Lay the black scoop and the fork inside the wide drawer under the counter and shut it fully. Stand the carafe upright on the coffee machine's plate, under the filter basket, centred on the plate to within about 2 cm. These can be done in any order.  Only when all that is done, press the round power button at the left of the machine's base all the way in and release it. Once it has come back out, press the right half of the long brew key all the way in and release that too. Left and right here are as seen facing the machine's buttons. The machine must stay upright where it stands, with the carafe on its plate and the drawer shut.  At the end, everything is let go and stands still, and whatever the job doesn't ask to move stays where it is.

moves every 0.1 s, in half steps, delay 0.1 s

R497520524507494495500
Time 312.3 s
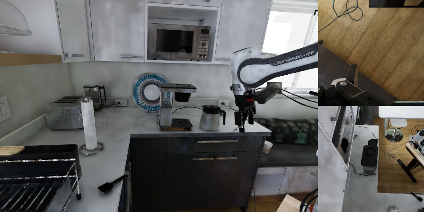C517 R607580415525597497424518437087e651494316

R493538548512490490500
R490556570520484486500
R491548557515488487500
R490552561515488487500
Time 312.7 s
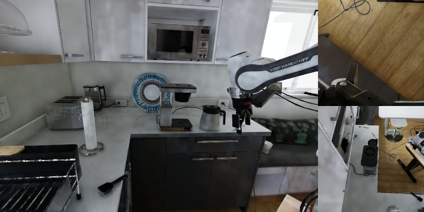C517 R606584420528596503428523435087e649493318

R491552568520488486500
R492556580522486484500
R494544562517490487500
R494548564517490487460
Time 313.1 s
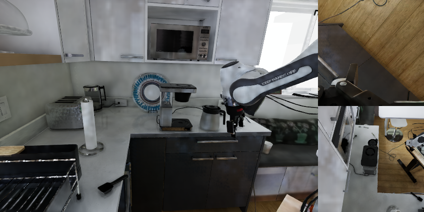C517 R604592428534593513435533432087e645491324

R494550570520488486460
R492556580524486485460
R494546562517490487462
R492550564517490489470
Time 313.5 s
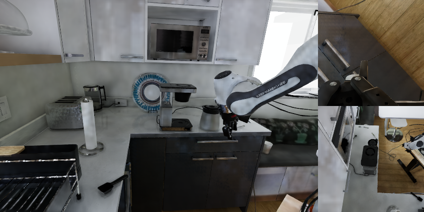C517 R603599437539589523442543431062e639490331

R490550572519488488480
R489548575521488488489
R486556581521486488500
R483560586522486486500
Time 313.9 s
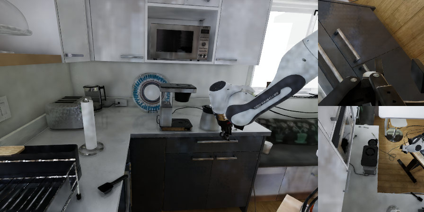C517 R602606445543584534450553431037e634490339

R485550577519488490500
R482554580519488490500
R481554586521486490500
R481546576518488492500
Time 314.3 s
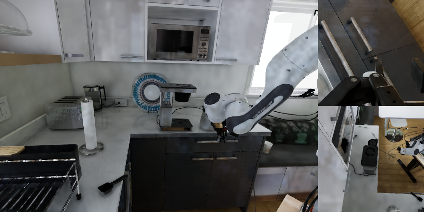C517 R601614454546577544459562433037e629492350

R480552578518488492500
R480556582519486490500
R481548574516488491500
R480554578516488491500
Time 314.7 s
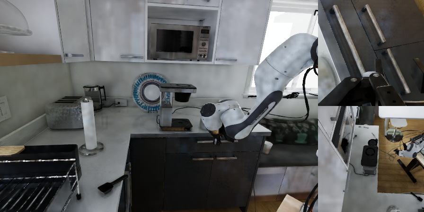C517 R600621463547570554468571437037e624495360

R483556584519486490500
R485552583519486490500
R489556586521488488500
R486558589523486487500
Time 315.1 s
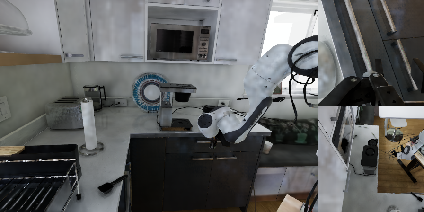C517 R597628472545563563477577440037e619500371

R483560595526486485500
R484546572519490490500
R481548574519488488500
R480548580521486488500
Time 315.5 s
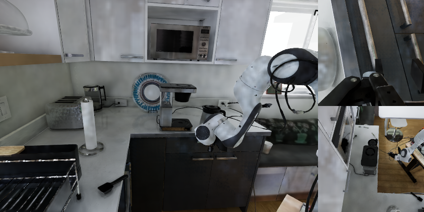C517 R597637482545554571486583446037e614508381

R481548584523484487500
R484544570519488490500
R484542564518490492500
R483534558516492491500
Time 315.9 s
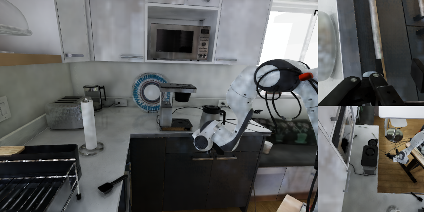C517 R595643491542546578494587452037e609515388

R484526554516492493500
R487522548516492493500
R488518544513492495500
R491514539511494496500
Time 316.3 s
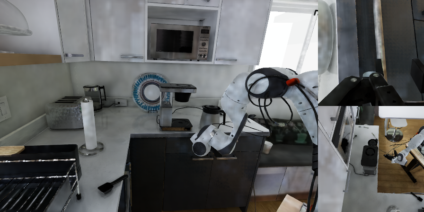C517 R594648496541540582500590456037e606522393

R490510535511494496500
R491508531511494498500
R491508529511494498500
R491508529509496498500
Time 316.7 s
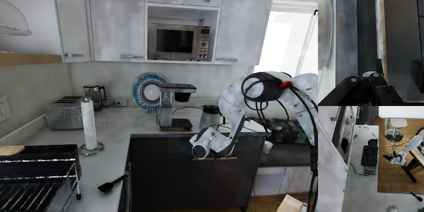C517 R593650500540537584502591459037e605525395

R492504525509496498500
R493502521507498497500
R495498515506498499500
R495496513506498499500
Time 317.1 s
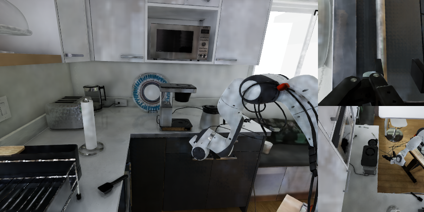C517 R593652501539535585503592460037e604527396

R495494511506498499500
R495494511506498499500
R496496509
R496498507
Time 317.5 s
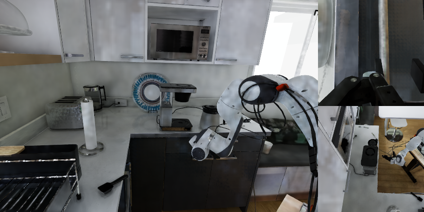C517 R592651502539534586504592462037e603528396

R499500504
hold
hold
hold
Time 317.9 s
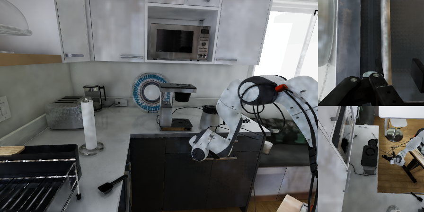C517 R592651503539533586504593463037e603529396

hold
R515506524
R528514547
R540520567
R546530578
R541536573495500505500
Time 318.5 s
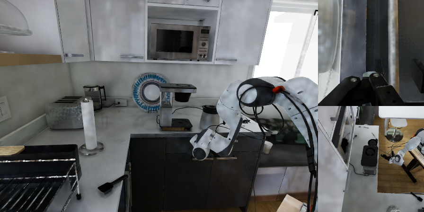C517 R596651509539530587506594465037e603531398

R533536565493500505500
R521534554493500505500
R512530546493498503500
R505524532493498503500
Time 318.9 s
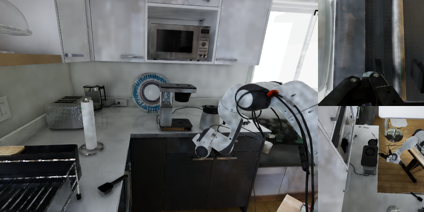C517 R602654518540530587504594465037e606536402

R502518519494498501500
R500514510494498501463
R499510506494498501463
R499508504494498501466
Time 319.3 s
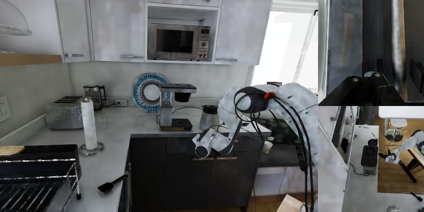C517 R602656520539530587504594466030e606539404

R499508504492498500475
R501502504494498501484
R501502504494498501484
R501502504494498501484
R501502504494498501490
R501502504494498501490
R501502504494498501490
R501502504494498501490
R504502474494498501490
R506502446494498501490
R508502438494498501490
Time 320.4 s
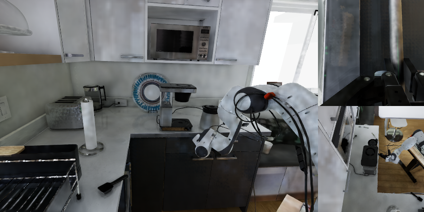C517 R602657520539531587504594465016e606539404

R510502410494500501490
R512502384
R513502388
R514502374
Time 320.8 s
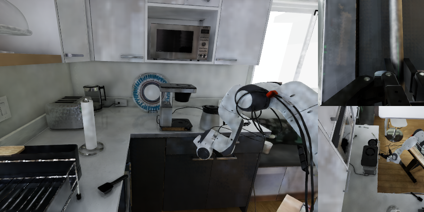C517 R602657515538531587504593464016e606536402

R513502368
R512502382
R514502376
R514502374
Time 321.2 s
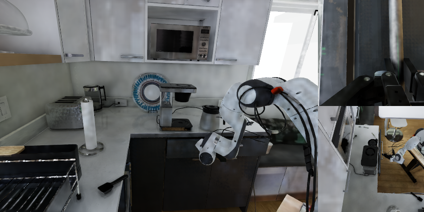C517 R604657503539531587505593464016e605531399

R513502386
R512502390
R511502396
R511502406
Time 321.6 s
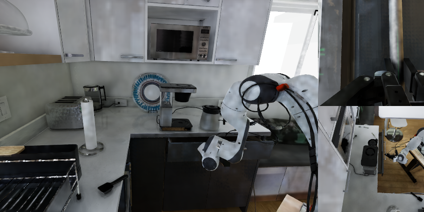C517 R605657492539531587505593464016e604527395

R509502414
R509502424
R508502430
R508502436
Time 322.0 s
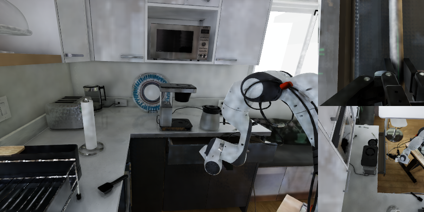C517 R605657486538532587505593464016e603524393

R508500438
R508500438
R508500438
R507500442
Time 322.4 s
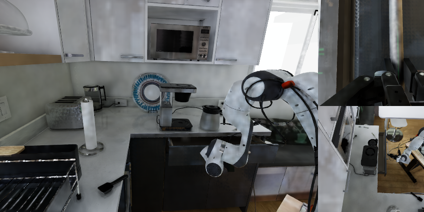C517 R606657482538532587505593464016e603523392

R506500446
R507500452
R506500456
R505500460
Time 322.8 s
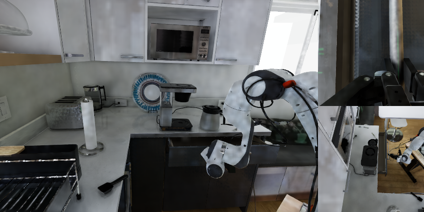C517 R606657480538532587505593464016e603523392

R505500460
R504500462
R505500470
R504500482
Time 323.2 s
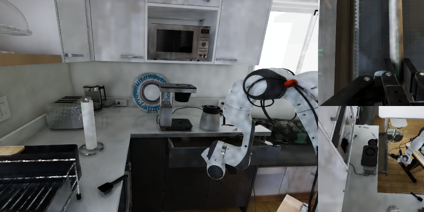C517 R606657477538532586505593463016e603522391

R501500494
R501500504
R500500510
R499500512
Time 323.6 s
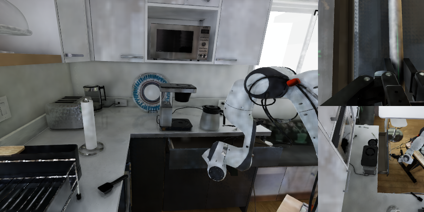C517 R607657474539533586504592462016e603521390

R499500512
R499500512
R499500512
R499500512
R499500512
R499500512
R499500512502500500524
R499500512502500500524
R500500510502500500524
R503504503500500500516
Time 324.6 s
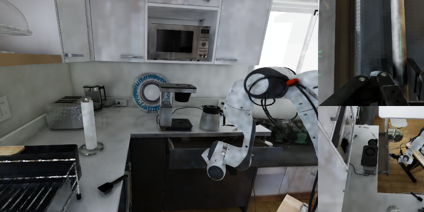C517 R606656475539533586503593463028e603521390

R505506495498498498507
R506506491
R504502493
R501498494
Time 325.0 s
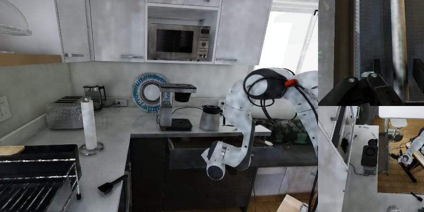C517 R607657476539533586503593463040e603522391

R499496496
R498496498
R498494498
R498494500
R487484475
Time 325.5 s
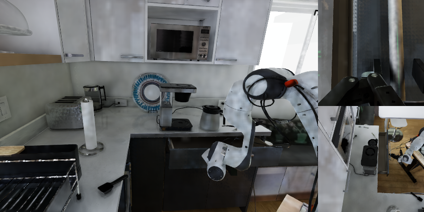C517 R607658475539533586504593463040e603522391

R477474450
R459464429499504504500
R447454416501508506500
R453452426503512507500
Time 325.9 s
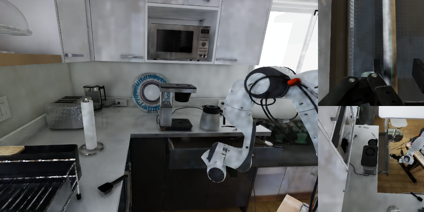C517 R603657470538535586504592461040e602520388

R447452435502518511500
R443456442498526516500
R444460450496528518500
R435462453494530519506
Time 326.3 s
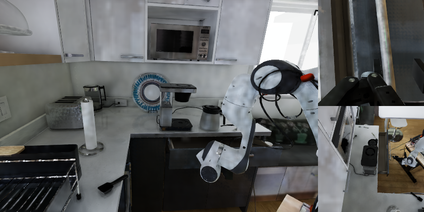C517 R594652461541538583494592461040e601515382

R427466453491530521506
R432474458491528521505
R426476457489530520500
R424476454489530522500
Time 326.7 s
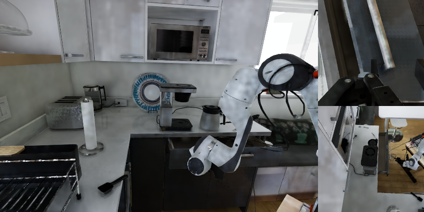C517 R584648454547545576478589461046e601512378

R428480457489528520500
R424478456489528522500
R420478453487530522500
R426480455487528522500
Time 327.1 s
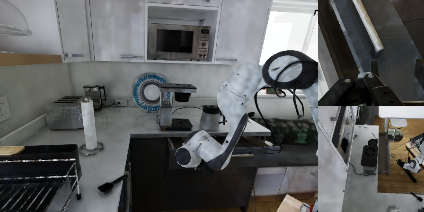C517 R574645448551553568463585462046e601510375

R422480454487530522500
R421480449487530522500
R427482453487528520500
R423480450487528520500
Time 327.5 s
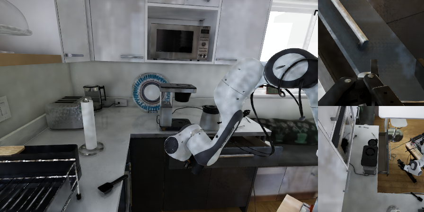C517 R562642443552562559447577465046e600509373

R422478447487530522500
R429478449488530518500
R426476446487530520500
R424476444489532520500
